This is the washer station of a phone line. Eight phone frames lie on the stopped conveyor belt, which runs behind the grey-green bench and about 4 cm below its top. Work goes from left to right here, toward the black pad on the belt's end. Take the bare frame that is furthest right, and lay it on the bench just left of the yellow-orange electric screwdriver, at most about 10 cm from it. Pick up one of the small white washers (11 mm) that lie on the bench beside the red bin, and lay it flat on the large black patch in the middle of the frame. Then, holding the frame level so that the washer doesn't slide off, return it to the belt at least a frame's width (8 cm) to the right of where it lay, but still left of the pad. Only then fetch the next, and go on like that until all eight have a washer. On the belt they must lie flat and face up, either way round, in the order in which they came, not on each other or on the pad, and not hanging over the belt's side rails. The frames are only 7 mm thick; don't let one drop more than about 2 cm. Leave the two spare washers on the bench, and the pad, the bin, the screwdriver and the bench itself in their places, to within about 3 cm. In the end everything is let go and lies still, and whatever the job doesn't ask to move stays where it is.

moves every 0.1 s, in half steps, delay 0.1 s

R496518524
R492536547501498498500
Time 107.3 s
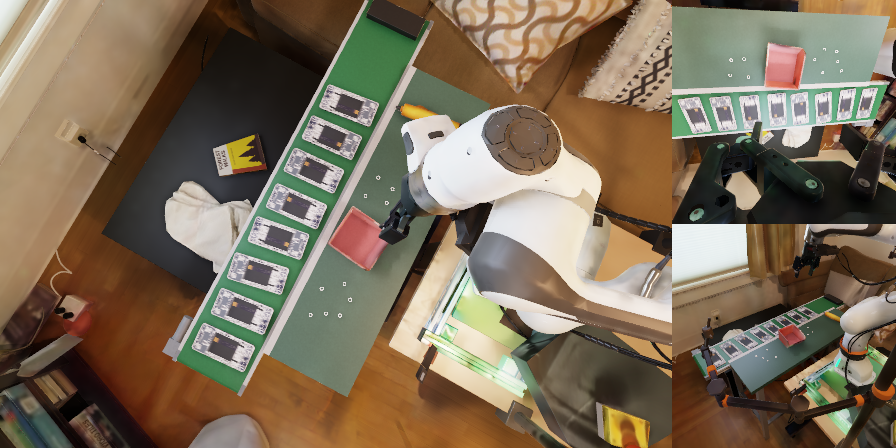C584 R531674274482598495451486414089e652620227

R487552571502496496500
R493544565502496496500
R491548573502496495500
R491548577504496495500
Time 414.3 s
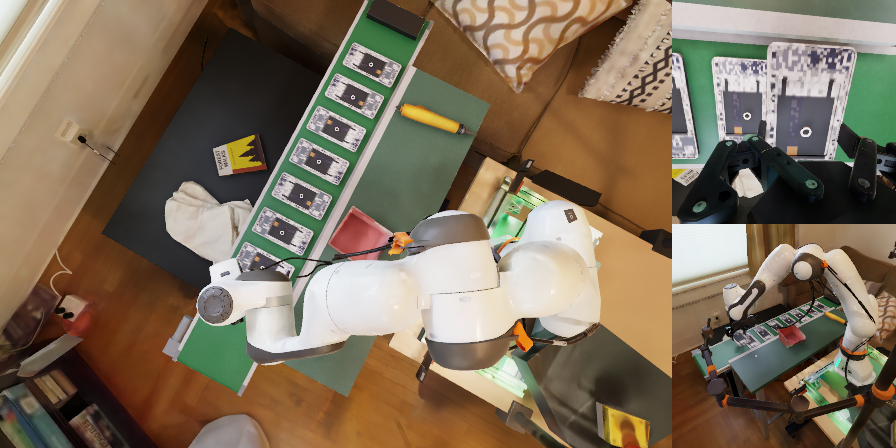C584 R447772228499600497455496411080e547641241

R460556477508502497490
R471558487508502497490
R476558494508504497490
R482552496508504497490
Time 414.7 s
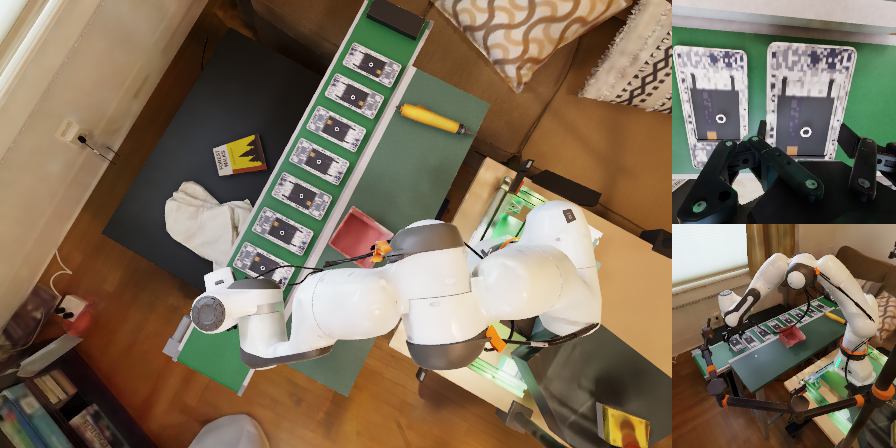C584 R443781223500600496455497411080e542650239

R482544496509502500490
R485534495509502500490
R484522497508502501490
R486516498508502501490
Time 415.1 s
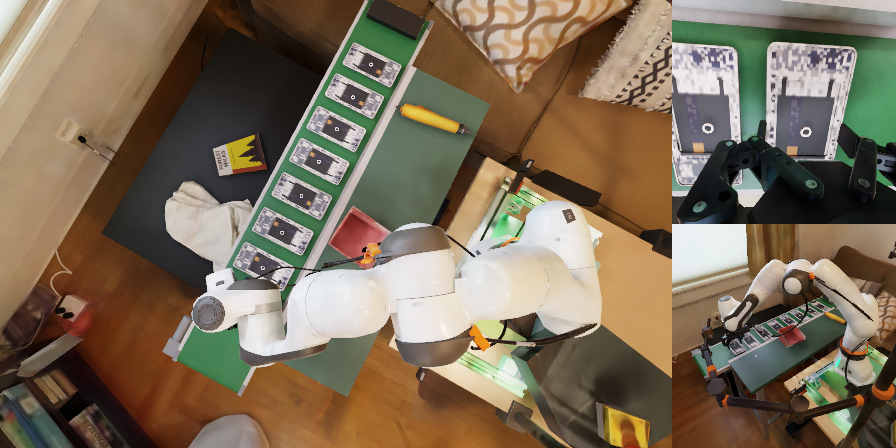C584 R442788223501600497455497411080e539655238

R487514500508502501490
R488510501508502501490
R490510502508502501490
R492510503508502501490
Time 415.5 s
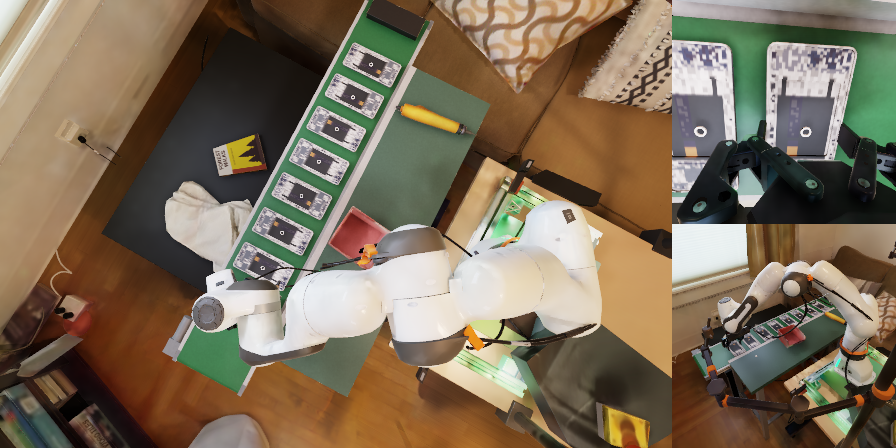C584 R441790222501600496455497411080e538658238

R497510503508502501490
R501512503508502501490
R501510503508502501490
R501510503508500501490
R501510503508500501490
R501508503508500501490
R501508503508502501490
R501508503508502501490
R501508503506502501490
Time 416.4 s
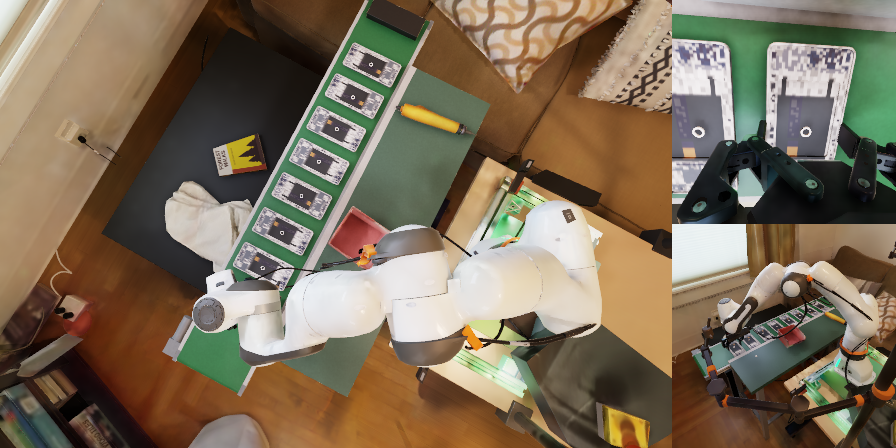C584 R441791222501600497455498411080e538658238

R501506503
R501506503
R501506503
R501506503
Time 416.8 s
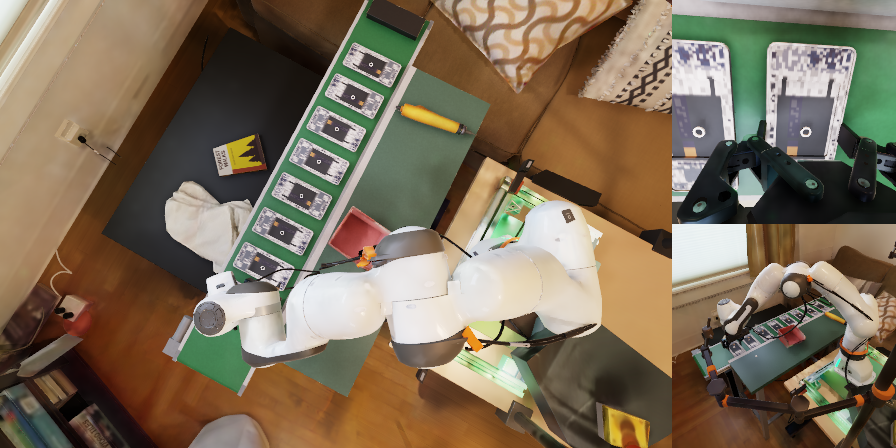C584 R441791222500600499454500411080e538658237

R501506503
R502504501500500500514
R500502500500500500509
R500494500500500500509
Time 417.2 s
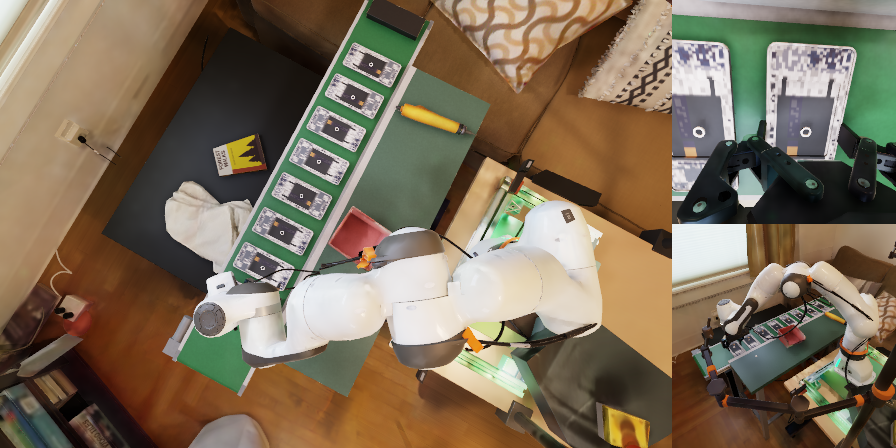C584 R441791222500600500454500411080e538658237

R500486500
R497472501
R497462501
R498436504
R499408506
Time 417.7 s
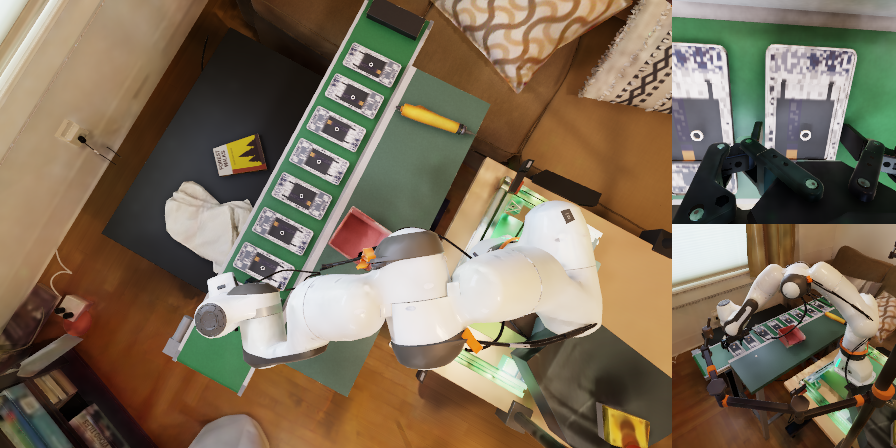C584 R441792222500600500454500411089e538658237

R507368508
R522340510
R542320515
R546358514
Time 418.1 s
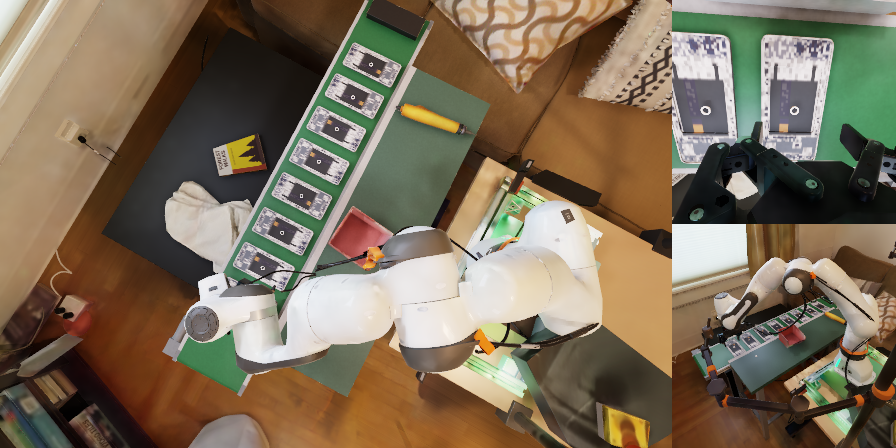C584 R438779222498600500454499411089e541652237

R558358518501500494500
R554404516501498494500
R546436514499498493500
R539460511499498493500
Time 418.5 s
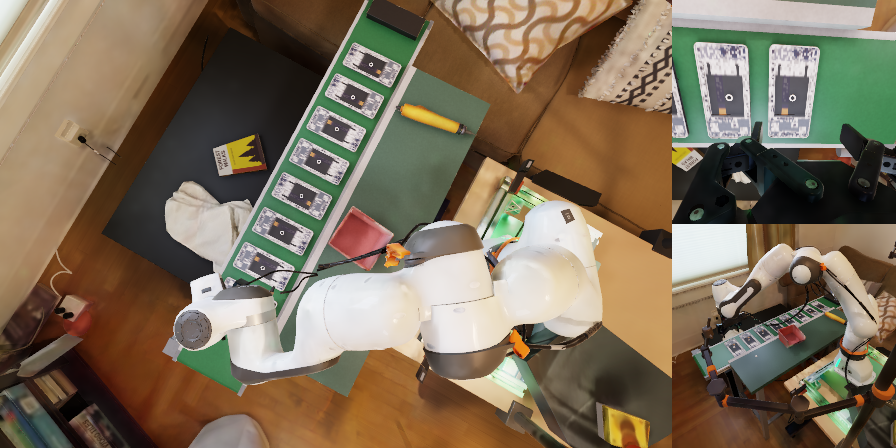C584 R440762222498600500454499411089e547642238

R533474510
R528478511
R524476509
R520476509
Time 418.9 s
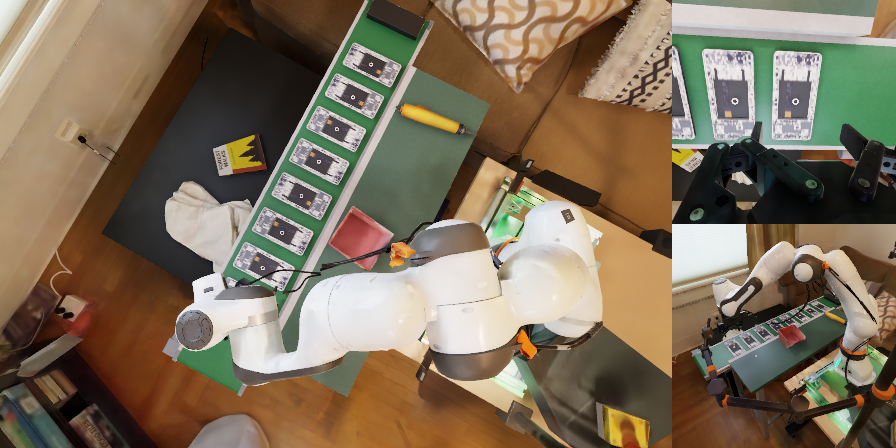C584 R443761223499600501454500411089e548639238

R515478505
R509486500
R504496495
R501504494
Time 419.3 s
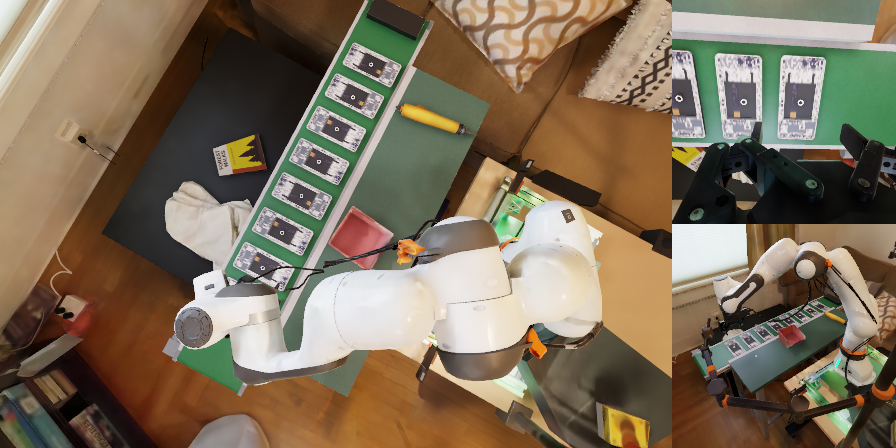C584 R445758225501600501454501411089e550637239

R499508493
R496506494
R494504495
R493504497
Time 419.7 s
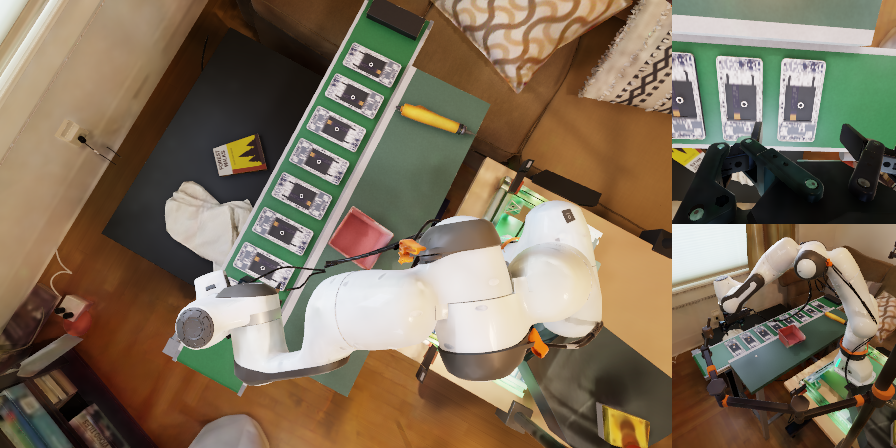C584 R446758224501600501455501411089e550636239

R493504497
R492504499
R492504499
R492504499
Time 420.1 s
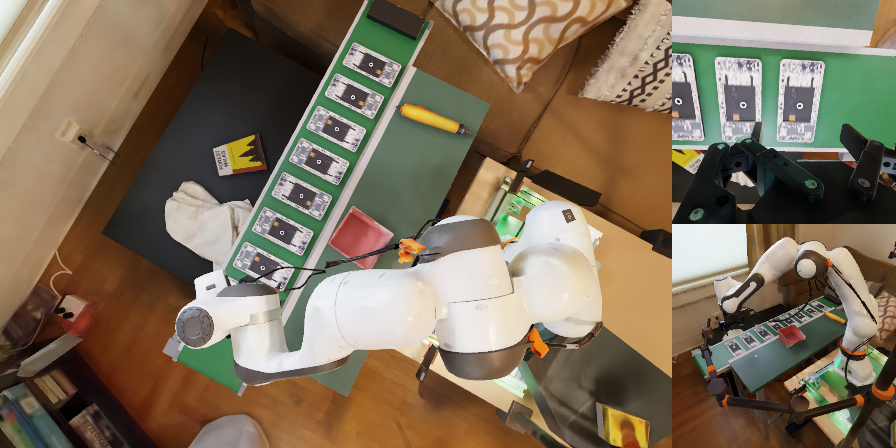C584 R446758224501600500454501411089e550636239

R492504499
R492502499
R492502499
R492500499
R494500499
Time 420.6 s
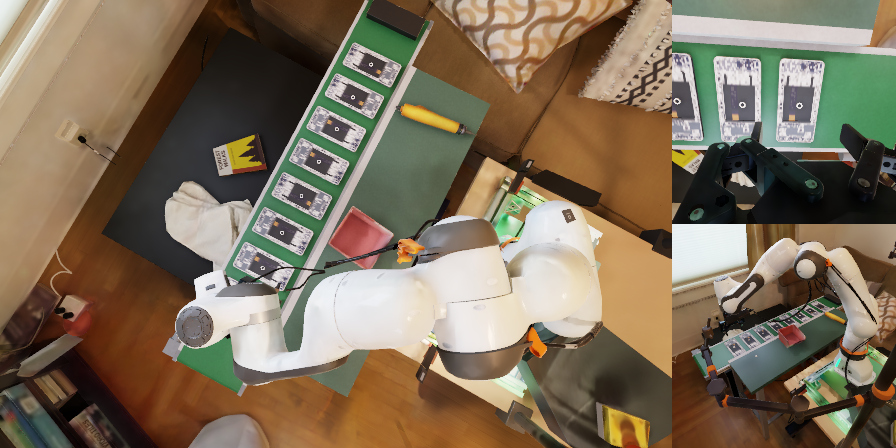C584 R445758224501600500454500411089e550637239

hold
hold
hold
hold
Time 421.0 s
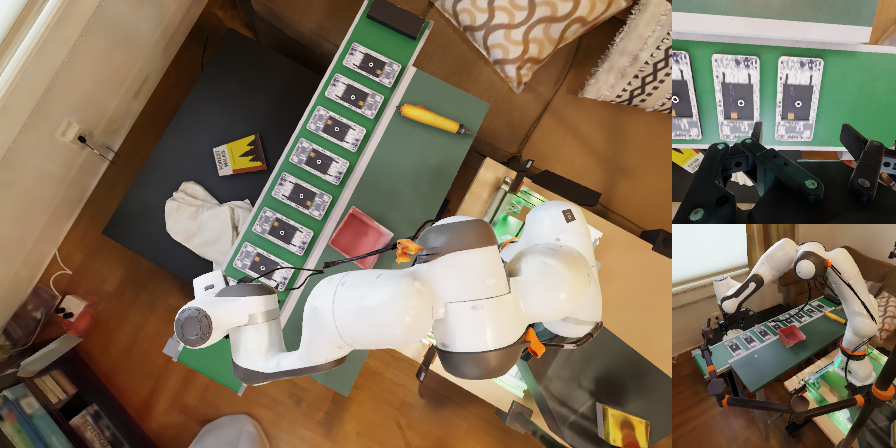C584 R445758224501600500454500411089e550637239

hold
hold
hold
hold
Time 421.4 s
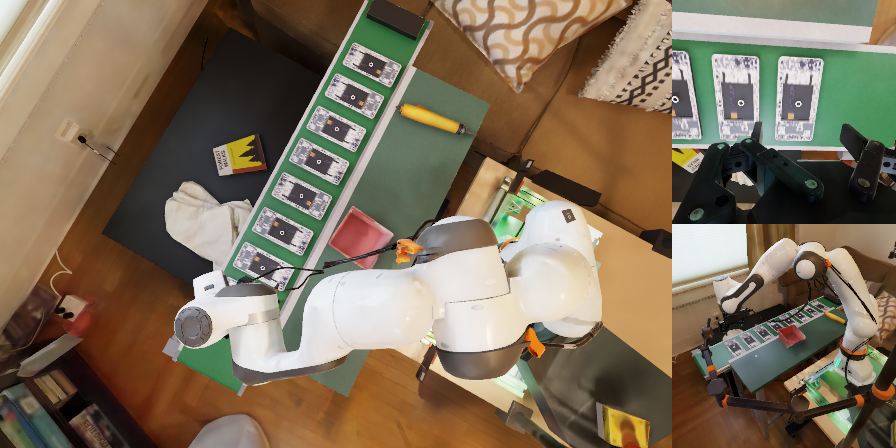C584 R445758224501600500454500411089e550637239

hold
hold
hold
hold
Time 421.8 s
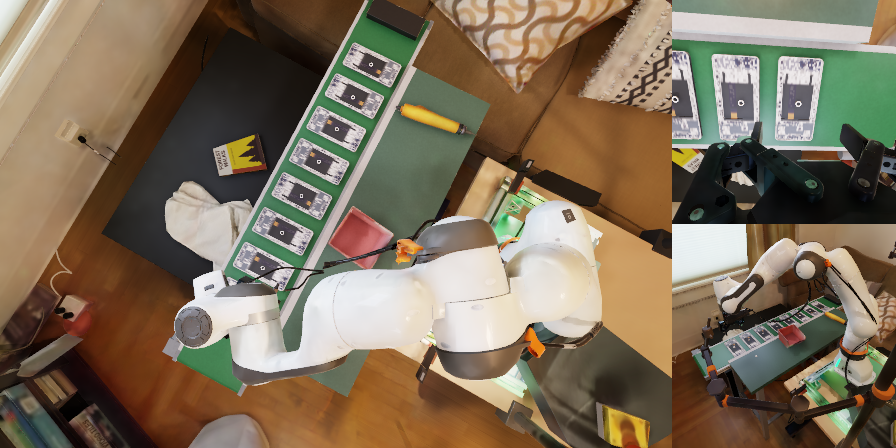C584 R445758224501600500454500411089e550637239

hold
hold
hold
hold
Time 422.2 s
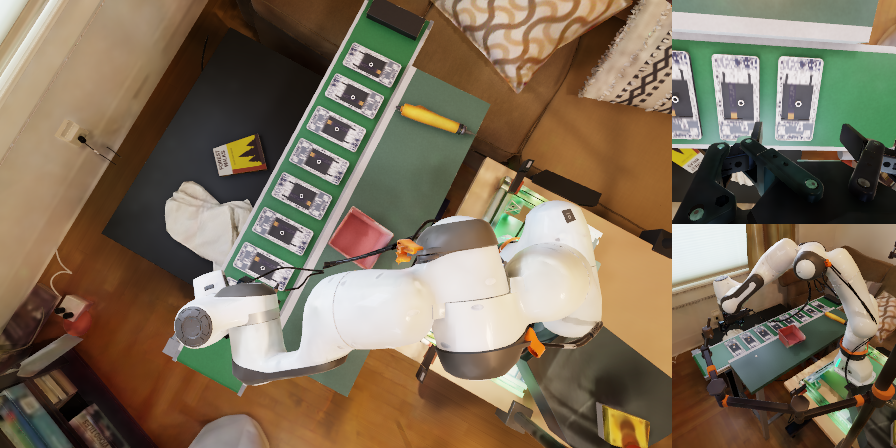C584 R445758224501600500454500411089e550637239

done
